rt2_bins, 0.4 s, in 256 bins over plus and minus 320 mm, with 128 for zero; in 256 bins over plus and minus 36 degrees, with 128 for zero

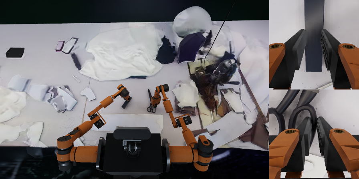R 528 -192 33, -1 -1 -100, 34 -94 1, 9. L 592 91 66, 16 -9 -98, -51 -86 0, 21. Camera -143 -28 1472, 52 2 -85, 0 -100 -2

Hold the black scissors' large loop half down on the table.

0 129 134 128 128 127 119 255 128 128 128 128 128 128 174
